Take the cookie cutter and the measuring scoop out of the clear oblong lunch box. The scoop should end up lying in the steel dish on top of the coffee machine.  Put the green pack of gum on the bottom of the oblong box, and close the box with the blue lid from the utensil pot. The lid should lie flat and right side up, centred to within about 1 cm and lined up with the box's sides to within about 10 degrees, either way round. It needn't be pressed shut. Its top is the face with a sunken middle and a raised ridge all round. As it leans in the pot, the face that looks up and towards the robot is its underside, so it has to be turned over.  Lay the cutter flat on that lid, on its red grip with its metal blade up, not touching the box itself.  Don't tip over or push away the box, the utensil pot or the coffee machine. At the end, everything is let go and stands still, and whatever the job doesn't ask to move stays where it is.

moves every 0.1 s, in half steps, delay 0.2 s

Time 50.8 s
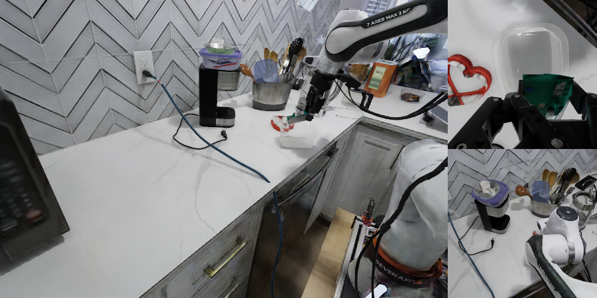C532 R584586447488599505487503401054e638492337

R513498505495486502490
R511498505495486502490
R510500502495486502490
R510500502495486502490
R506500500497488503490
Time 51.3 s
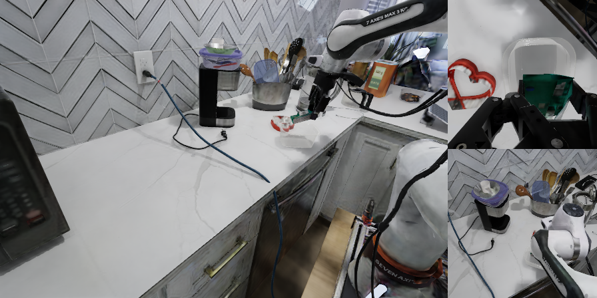C532 R588586450489599503493502400054e637492339

R501498498497490503490
R498498495496492505490
R494498493496494505490
R494500493496494505490
R495500491496494505490
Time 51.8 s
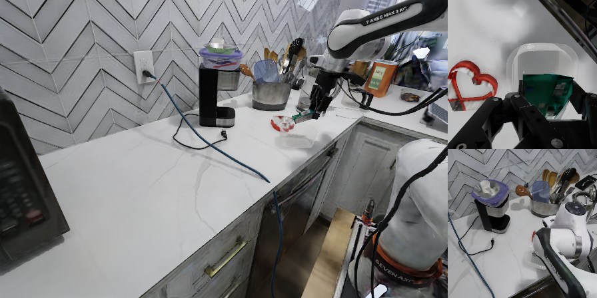C532 R590586451489599502496502400054e637492340

R496500494497496503490
R497500497
hold
hold
hold
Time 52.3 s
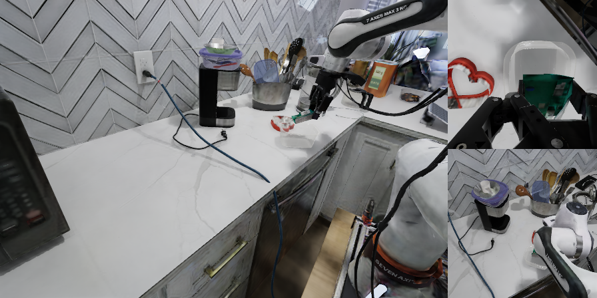C532 R589586451488599500498500400054e637492340

hold
R492522499
R485546500
R482566501
R481578503
R487564505
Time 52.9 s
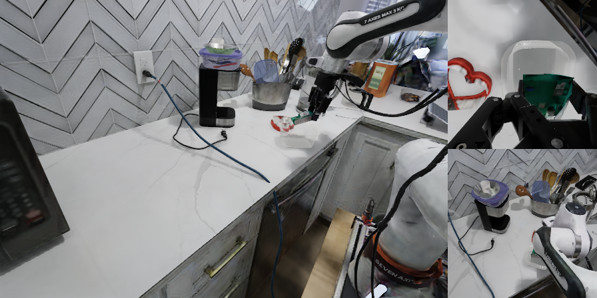C532 R589588450488599499498498400054e636492341

R491558505
R495552507
R496550505506502502490
R497542503506502502490
R495538502
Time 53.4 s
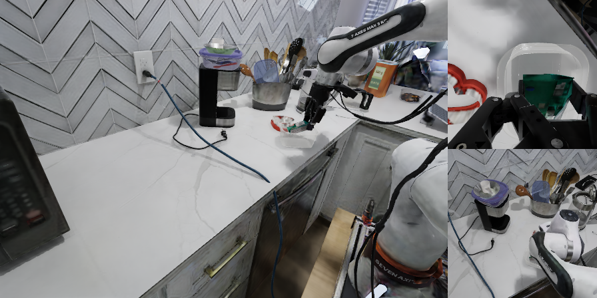C532 R587598450489599498498498400054e631491345

R494534504
R494532504
R495526502
R495526502
R493528501
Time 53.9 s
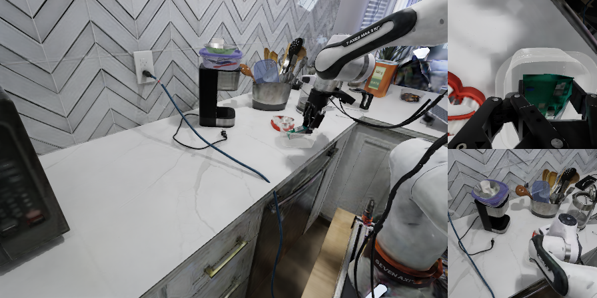C532 R587603450489599498498498400054e629491347

R493528501
R493524501
R496518500
R495514502506500502514
R495512502506500502509
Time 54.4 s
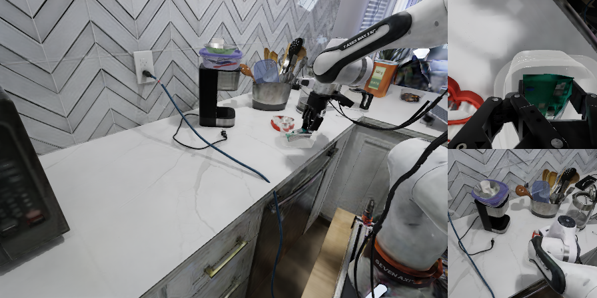C532 R587606451489599498498498400054e628490348

R494512500506500502509
R494512500
R496512498
R499508497
hold
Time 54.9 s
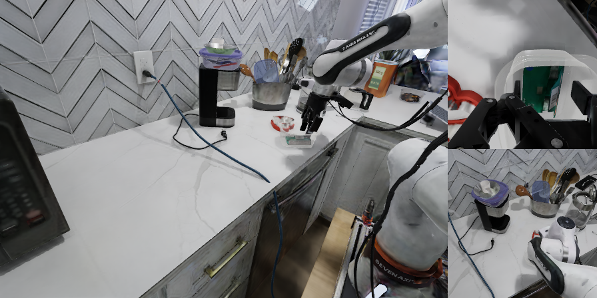C532 R587607451489599500498499400063e627490348

hold
hold
hold
hold
hold
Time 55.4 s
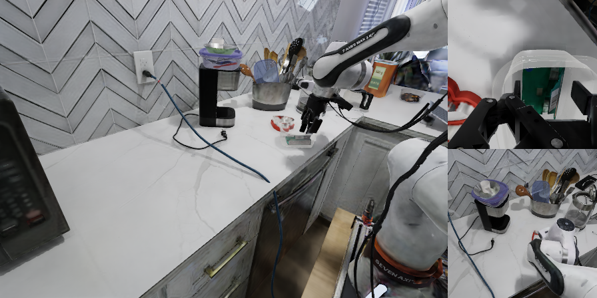C532 R587608451488599501498500400063e627490348

hold
hold
hold
hold
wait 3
R500470500
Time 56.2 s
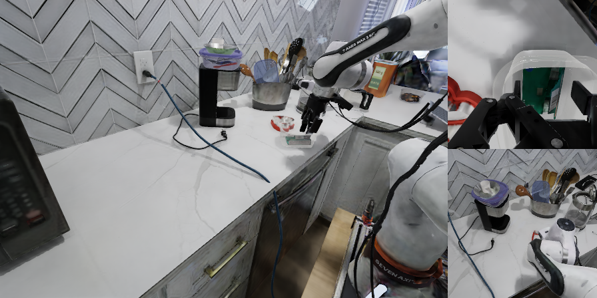C532 R587608451488599501498500400063e628490347

R498440499
R499420497498518504500
R501410498498536506500
R503408499499550508500
R503412499498556510500
R500418504498558510500
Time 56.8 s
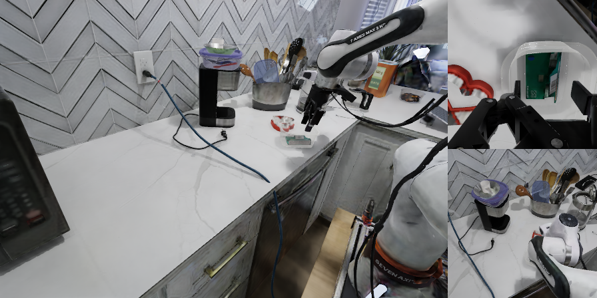C532 R586598452487599504490503401063e631490343

R497424512495558511500
R495430522494558510500
R493436532494558510500
R491440537493560512500
R489444541490560513500
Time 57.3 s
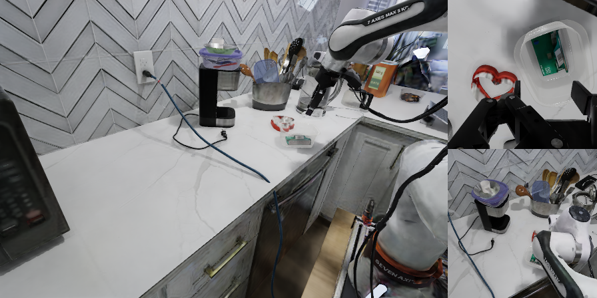C532 R587582456482597513458504409063e635491336

R489448547490560513500
R489452552490558513500
R487456557488558512500
R487460562488558512500
R487464568488560512500
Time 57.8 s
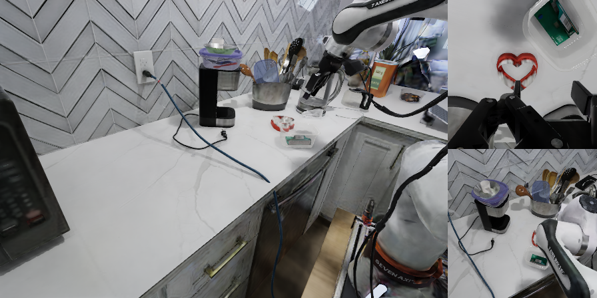C532 R586571464476595520430497429063e633490336

R489468573489560515500
R489470578489558515506
R488472582491558516506
R484472586491558516507
R481472587491558516500
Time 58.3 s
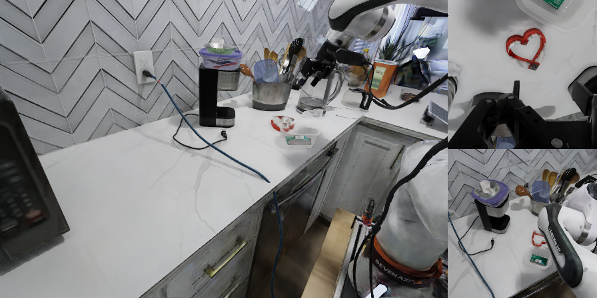C532 R585562475471593524411484456067e624488341

R480470589491558516505
R480468589491556516500
R480468589491556516506
R479468587489556517500
R478470584488554519507
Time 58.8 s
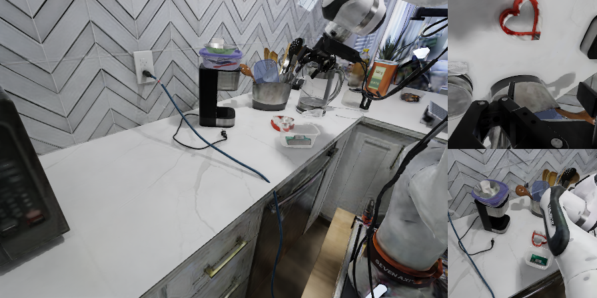C532 R584556488466589532406469488075e610488348

R476472583486552518500
R472478584485552520506
R466484583485552522500
R457492584484550524505
R450498583486548524500
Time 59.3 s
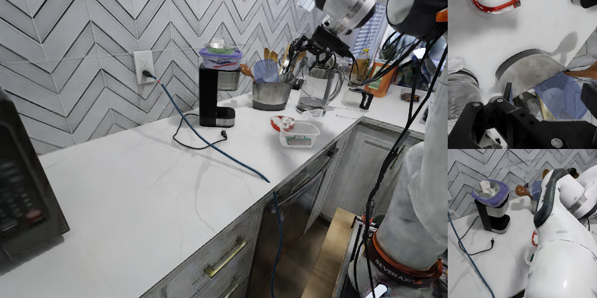C532 R583550502464585539413454519084e595492357

R444502583485548526500
R439506581484548528500
R435508579483546530500
R435510579483546532500
R435512579483544532500
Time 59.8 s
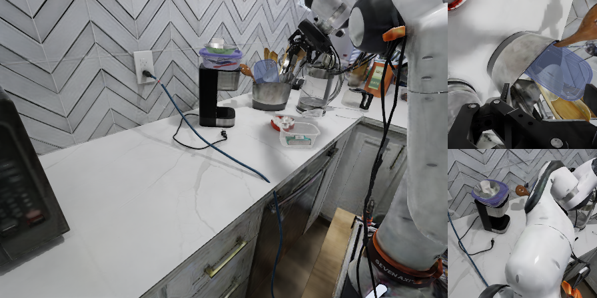C532 R578548516463581546432442546087e585498366

R435512579484544534500
R433512578484542534500
R430512579484542534500
R430512581483542536500
R430514581483542536500
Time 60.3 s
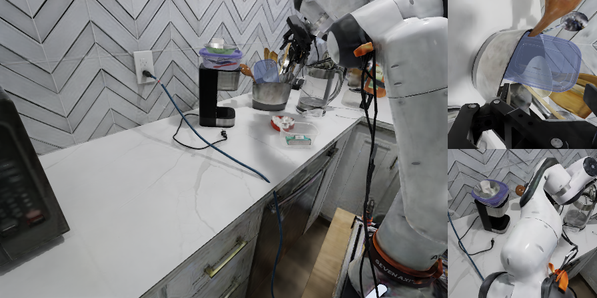C532 R571548528460576551461435566087e581506376

R442514562487530527500
R443518559491520518500
R445516555493512512500
R443514554495508511500
R448516541494504508500
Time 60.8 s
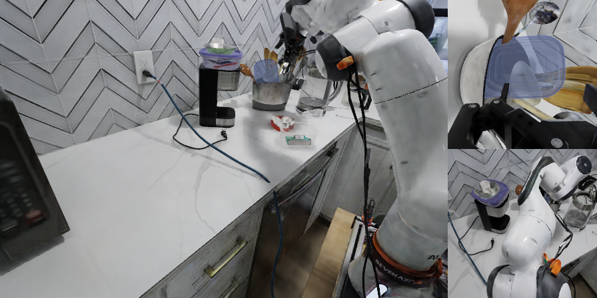C532 R565548539459573555486435575087e580514384

R451520536495502507500
R453522530493500506500
R452524528493498506500
R451524523493498506500
R452526521493498506500
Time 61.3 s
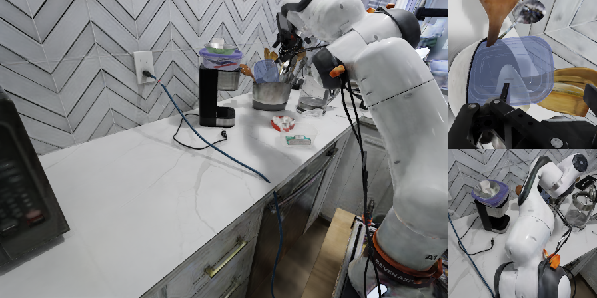C532 R562548545460571557491435575087e581520390

R451526519493498506500
R449528518493496506500
R453526513491496505500
R456524508491496505500
R459522505491498505500
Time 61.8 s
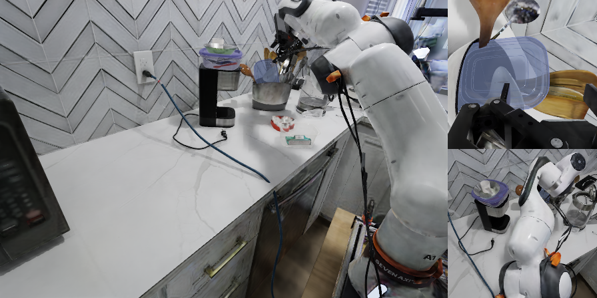C532 R561549549460571558491434575087e582524393

R459522500493498506500
R458522498493496506500
R458522498493496506500
R464518498494498504500
R478512502
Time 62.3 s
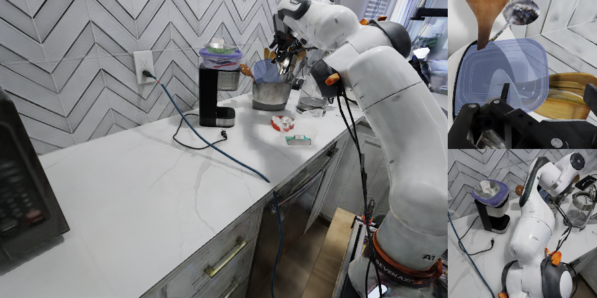C532 R559550550459571557491435576087e583526395

R491506501
hold
R504496500
R505494498
R501496498
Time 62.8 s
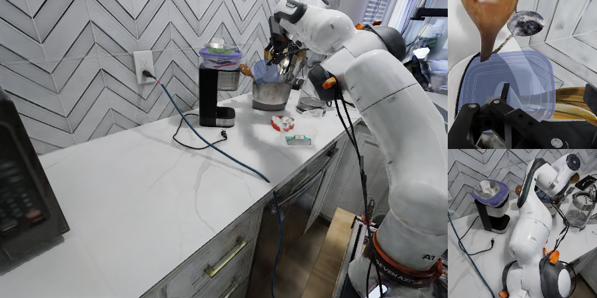C532 R555553550457572555492437577087e583529396

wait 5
R493514501
R484526507
R478540511
R474548515498500499500
R480538518
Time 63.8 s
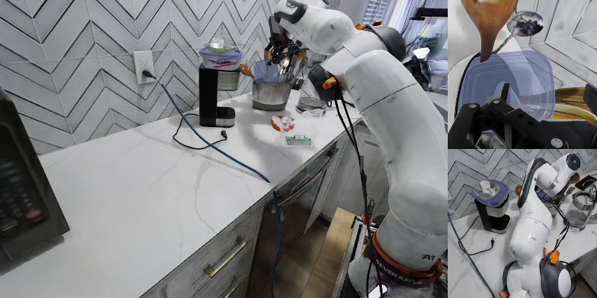C532 R554553550457572554491437577087e583529397

R483532521
R486526522
R493516521
R495516522
R495514522506502500500
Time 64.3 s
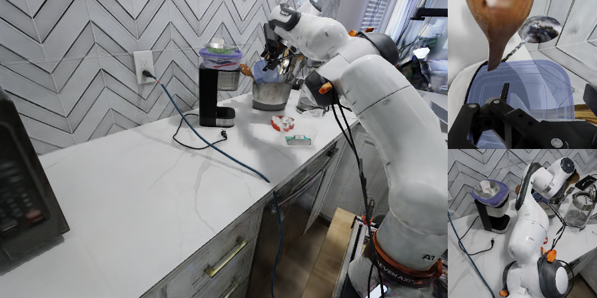C532 R550561550458574552490439579087e582533398

R495514524506502500500
R495514524506502500500
R495516524506502500500
R496516524508504501500
R496512524507504503500
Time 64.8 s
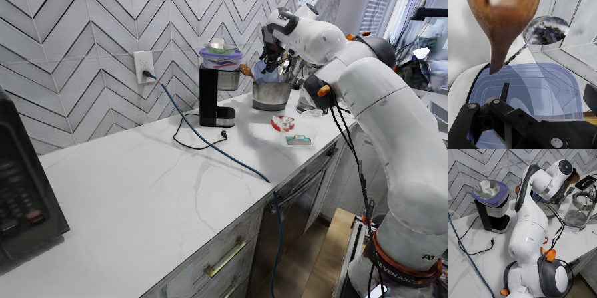C532 R549564551458575551490440579087e582535399

R498506521507502503500
R499500519506502502500
R501496518506502500500
R502496516506502500500
R502498516506502500500
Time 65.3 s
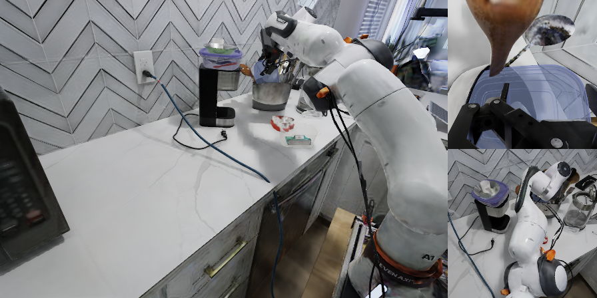C532 R548566552458574552490439579087e582537400

R503500514
R502502510
R502502505
hold
hold
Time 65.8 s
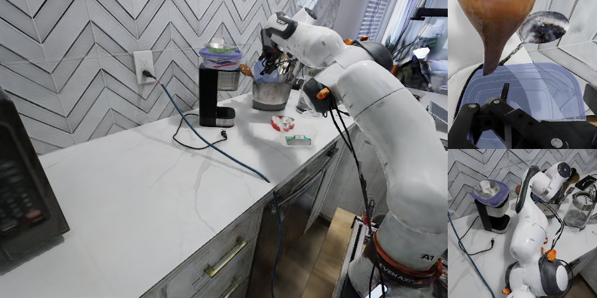C532 R549566554458573554491437578087e583538401

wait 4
R499504497498500499500
R500508496496502498500
R499512493494502498500
R498514488490504498500
R498518484488504497500
R497518481486504496500
R499512480486508498500
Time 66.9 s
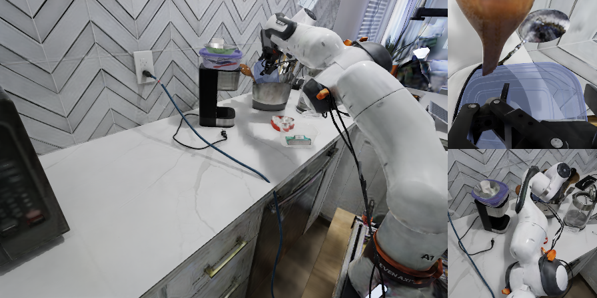C532 R549566554458573554492438578087e583538401

R502506479485510500500
R509498478481516505500
R517492475477520508500
R523482464473526508500
R527476455466530508500
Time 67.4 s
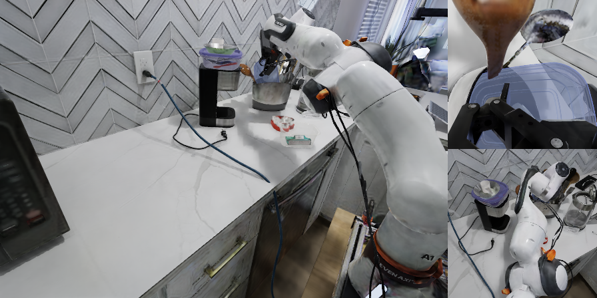C532 R549567553460575553499442582087e583538401

R523466445468526504491
R519458439470522500491
R511456437473516497475
R505458435476512496482
R502460442482508497466
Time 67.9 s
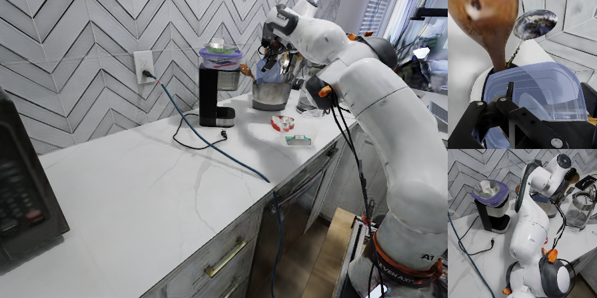C532 R552562549464580549513453587077e584535400

R502466449484506498475
R504474458487504499468
R506478466489504500477
R507486473492502499487
R506494474490502498500
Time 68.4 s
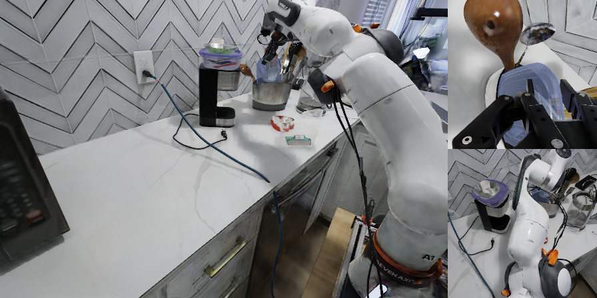C532 R551554543467583545517459590031e583531398

R506500474490502498500
R505500476492502499500
R507500477492502499500
R507500477492502499500
R507500479492502499500
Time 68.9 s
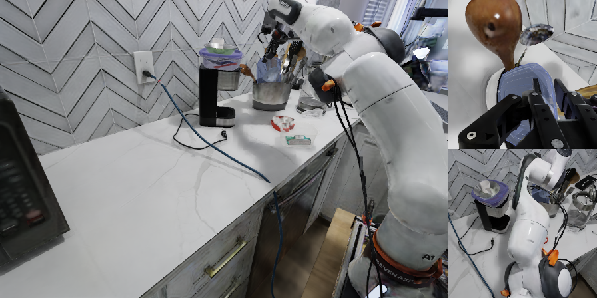C532 R551553542467583544517459590023e584530398

R504500484494502500500
R502500490
R500502496
hold
hold
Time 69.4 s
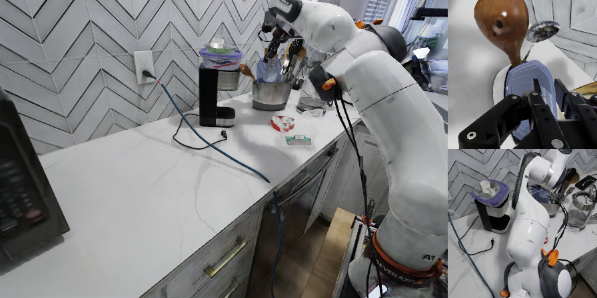C532 R552553539468585541518462591023e583529397

hold
hold
R500498504
R500498504
R500498504
R500498504
R500498504
R500498504
R500498504
R500498504
R500498504
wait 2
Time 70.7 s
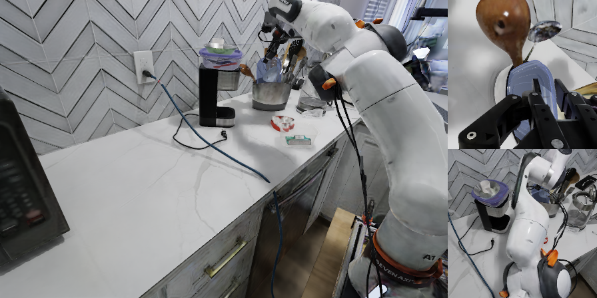C532 R552553539468585541518463591023e583528396

hold
hold
R497504501
R497504501
R498502504502498501477
R498498504502498501477
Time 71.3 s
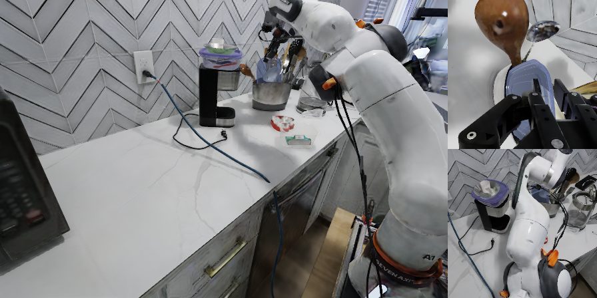C532 R552552539468585541518463591023e583528396

R497496501502498501480
R497494501502500501486
R496490488498502499487
R495484476494502498488
R493478465491504496488
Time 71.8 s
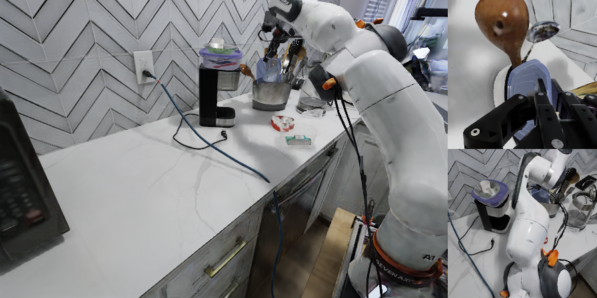C532 R552552539468585542518462591012e583528396

R493474454487506495490
R495466448487506495490
R497462445487506495490
R498452447491506496490
R498442447492504499491
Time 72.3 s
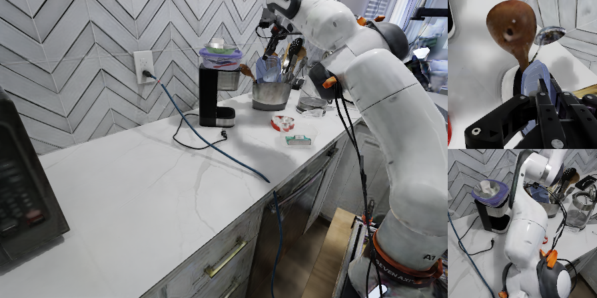C532 R550549535471587539519466592009e583527395

R495426444495502502491
R496414442
R510432439501492507491
R517460444503488508491
R531486435507476514491
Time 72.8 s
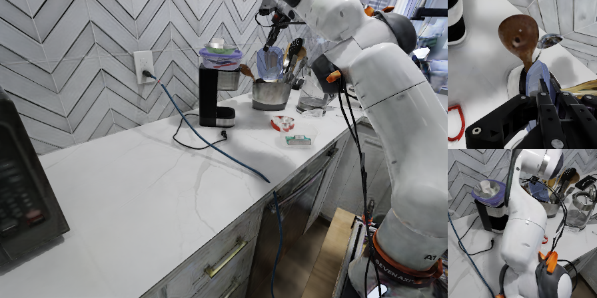C532 R549538528472588539520466592008e582521391

R541506428513466521491
R550518415515458526491
R552528400518454529492
R547534392519450534492
R538538386520448536492
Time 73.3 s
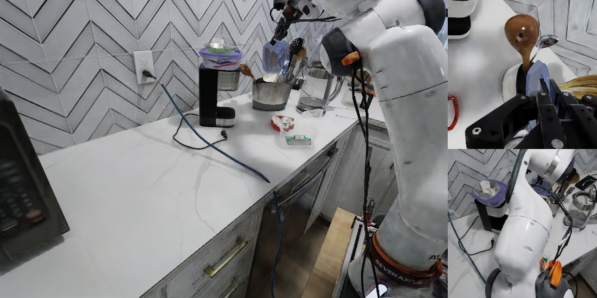C532 R556532523462583542509458590008e582509379

R532542386520448536492
R529544389522450535492
R525544391524452536492
R525544393526452537492
R525546391525452534492
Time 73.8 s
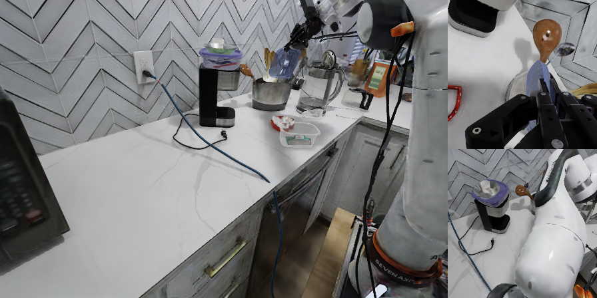C532 R568536509440571537490448585008e591496366

R528546390525450534492
R527546392525450534492
R526546396527452535492
R526550400527454535492
R514536426519466527492
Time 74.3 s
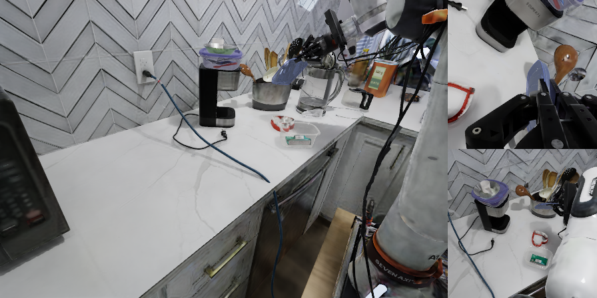C532 R576544494420555526477434571008e600493361

R513540432520468525492
R513544432522466526492
R507540447518472520492
R517548444519472523492
R520552437521468524492
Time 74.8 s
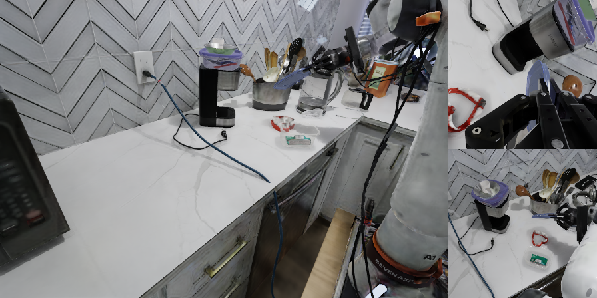C532 R582550481409541512472422557008e603494364

R512540449517474522492
R516546446519472523492
R516550440520468525492
R512538451517474522492
R516546450519472523492
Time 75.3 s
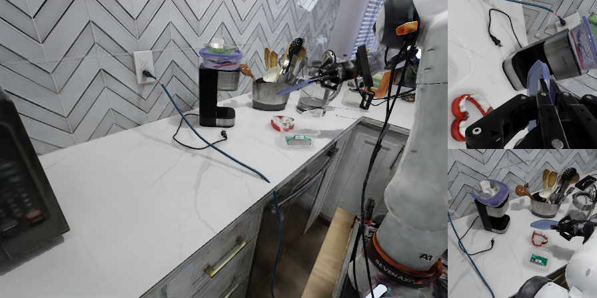C532 R587558471405531498471415544008e603498371

R518548445522468524492
R512536455518472518492
R517546449520470519492
R518552440522464520492
R512540449519470517492
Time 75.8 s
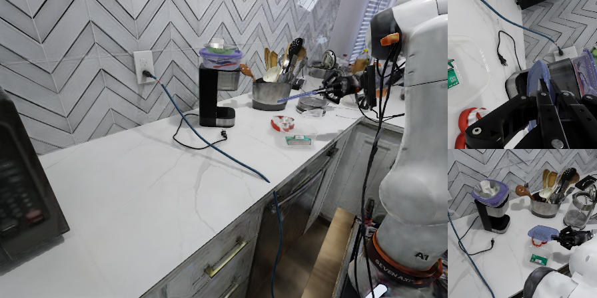C532 R590567462403520485476408530008e605504380

R514544450518470518492
R512540451517470518492
R512538451517470518492
R509526463514478514492
R507522468512480512492
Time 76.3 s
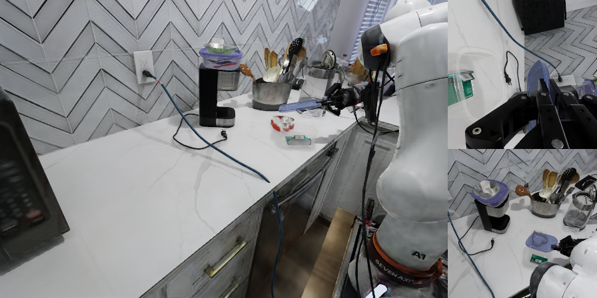C532 R593575453406513469481403517008e607510387

R506518470512482512492
R504514469512482512492
R505512472511484511492
R504512474509486510492
R504510476508488512492
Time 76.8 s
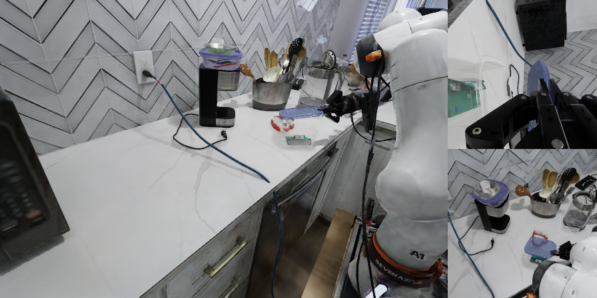C532 R595580449409511460484402510008e608515391

R504510476508488512492
R504510476508488512492
R502506479507490509492
R501500483505492509492
R499496487504494506492
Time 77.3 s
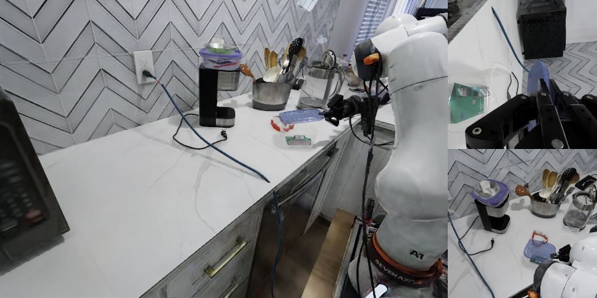C532 R595583446411509456487401506008e608517393

R498494488504496506492
R498494488504496506492
R498494488504496506492
R500496489502498505492
R499498493
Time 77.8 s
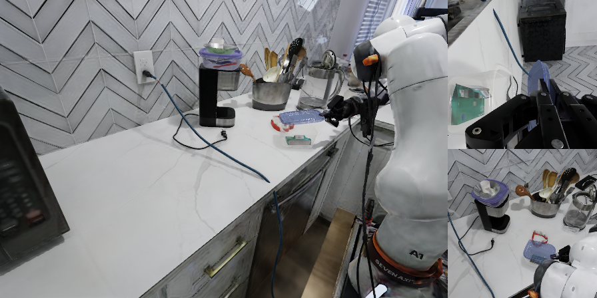C532 R596583445412509454488401504008e609518394

R500498496
hold
hold
hold
hold
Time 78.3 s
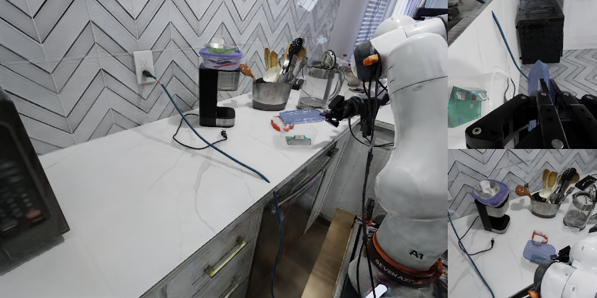C532 R596583444412508453490401503008e609518394

R496516498
R496528500499500502492
R495538502498498504492
R497536503
R498534506
R501528507
R501524509
